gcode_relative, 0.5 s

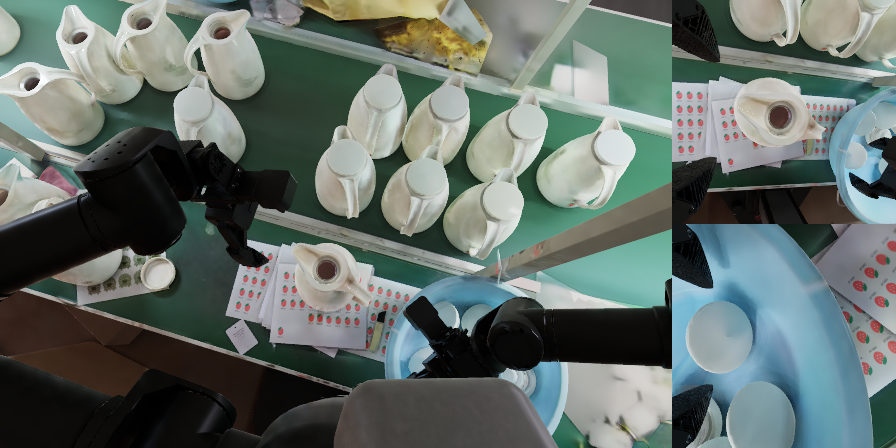R 168 -119 72, -8 3 -100, 79 -61 -8, 92. L 310 243 288, -10 -40 -91, -99 -1 11, 92. Camera 175 95 1035, 24 7 -97, 26 -97 0

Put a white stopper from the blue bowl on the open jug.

T1 G91 G1 X-2.4 Y0.4 Z-26.3 A0.0 B0.0 C0.0 S92.2
T2 G91 G1 X0.0 Y0.0 Z0.0 A0.0 B0.0 C0.0 S92.4
